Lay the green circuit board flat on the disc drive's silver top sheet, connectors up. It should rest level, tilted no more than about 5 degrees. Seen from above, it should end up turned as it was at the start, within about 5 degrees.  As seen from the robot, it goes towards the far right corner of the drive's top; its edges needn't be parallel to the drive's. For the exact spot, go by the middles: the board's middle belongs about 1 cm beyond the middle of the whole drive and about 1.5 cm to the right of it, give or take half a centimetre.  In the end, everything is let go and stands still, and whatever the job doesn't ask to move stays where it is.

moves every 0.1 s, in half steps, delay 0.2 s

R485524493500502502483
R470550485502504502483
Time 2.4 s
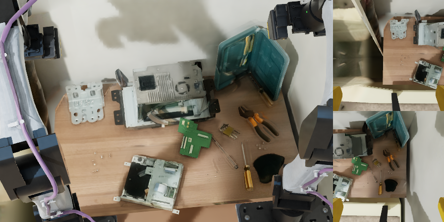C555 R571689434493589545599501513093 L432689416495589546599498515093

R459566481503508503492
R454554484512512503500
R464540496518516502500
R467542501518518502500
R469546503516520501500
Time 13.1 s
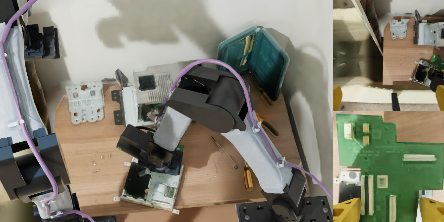C555 R499793415500590544599507485055 L432689416495589546599498515093

R497516456487508485500
R491512459488506489500
R496510464490506490500
R499508469490506490500
R502510472490506490500
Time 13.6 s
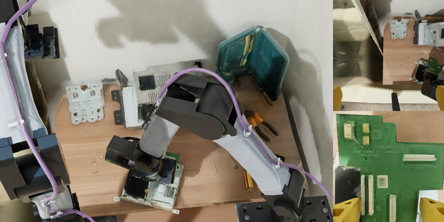C555 R495796409507591540598500482055 L432689416495589546599498515093

R500508471490506492500
R500508471490506492500
R500508471490506492500
R503506476490504492500
R509504479492504492500
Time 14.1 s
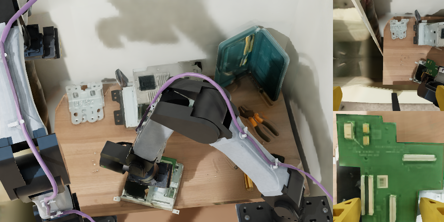C555 R493797406509592539598498481055 L432689416495589546599498515093

R512502482492504492500
R512502482492504492500
R512502482492504492500
R510502484492504492500
R509502486493504492500
R509502488495502495500
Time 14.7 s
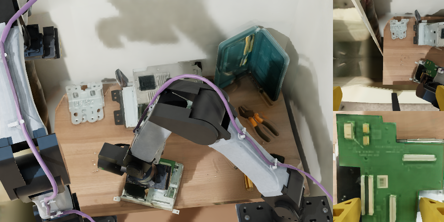C555 R493798405510592537598497481055 L432689416495589546599498515093

R510500492
R507500497
R504500501
hold
hold
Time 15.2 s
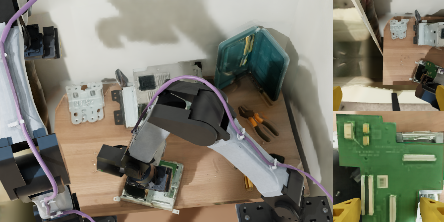C555 R493798403513593535598494480055 L432689416495589546599498515093

hold
R500506500
R500510498
R499516496502500500500
R497520493
R495518495
R490510498505500505500
R487504503505502507500
R487502505505502507500
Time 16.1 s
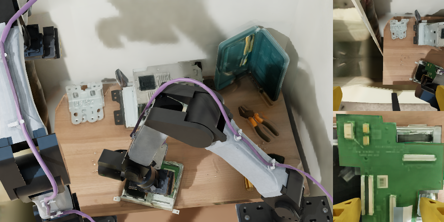C555 R495801402515593534598491480055 L432689416495589546599498515093

R487502505505500507500
R487502505505500507500
R487502505505500505500
R493502505
R495502503
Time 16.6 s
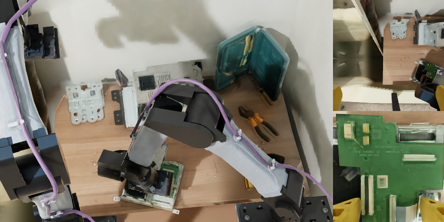C555 R494801402514593534598493479055 L432689416495589546599498515093

R497498505
R499498504
hold
hold
hold
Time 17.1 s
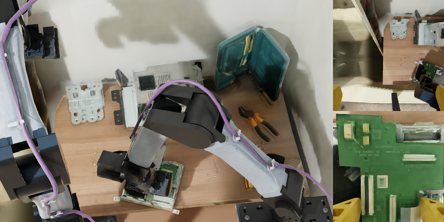C555 R494801402513593535598494479055 L432689416495589546599498515093

hold
hold
R500500500500500500523
R500500500498500500523
R500500500498500500513
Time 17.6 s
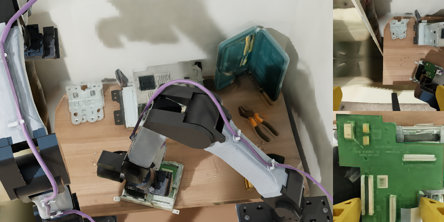C555 R494801403513592536598494479060 L432689416495589546599498515093

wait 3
R498456498
R499414496
R496374491
R491344486
R497342477
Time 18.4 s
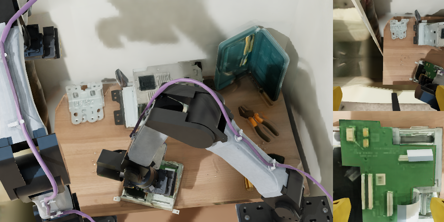C555 R494797402514592536598494479077 L432689416495589546599498515093

R504350470
R516398475497500493500
R522438482496502491500
R525470489496502491500
R518478492497502493500
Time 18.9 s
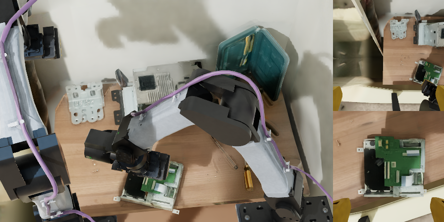C555 R489773400509592537598498480077 L432689416495589546599498515093

R510478494
R505480495
R503480497
R498482498
R496486499
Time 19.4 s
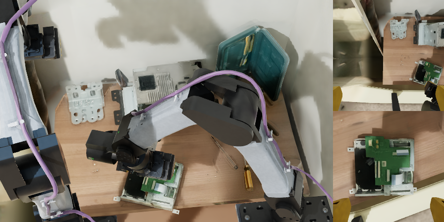C555 R492772399514592536598493479077 L432689416495589546599498515093

R496494499
hold
hold
hold
hold
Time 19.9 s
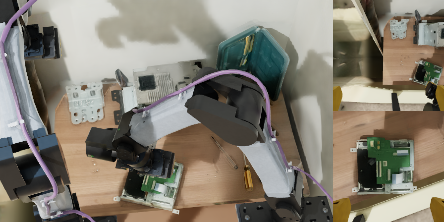C555 R492769399513592536598494479077 L432689416495589546599498515093

hold
hold
hold
hold
hold
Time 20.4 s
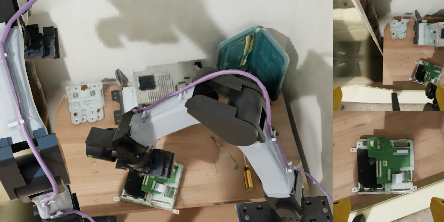C555 R492769399513592536598494479077 L432689416495589546599498515093

hold
hold
hold
hold
hold
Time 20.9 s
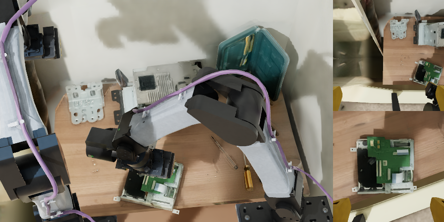C555 R492769399513592536598494479077 L432689416495589546599498515093

done
